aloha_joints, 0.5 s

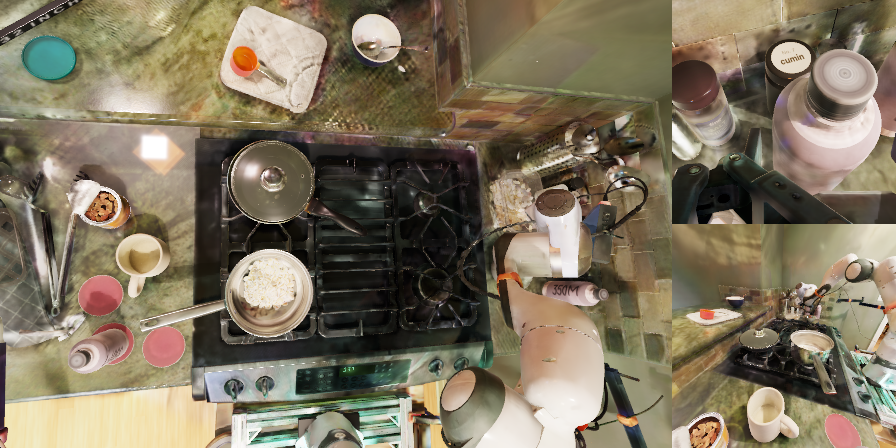R joints -36 37 -6 -84 -55 128 -80, 496 -620 109, -24 -73 -64, -95 30 1, 90. Camera 444 216 929, 13 -23 -96, -1 -97 23
[-0.633, 0.650, -0.108, -1.465, -0.952, 2.239, -1.391, 1.00]

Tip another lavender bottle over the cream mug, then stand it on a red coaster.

[-0.647, 0.674, -0.109, -1.439, -0.952, 2.255, -1.406, 1.00]
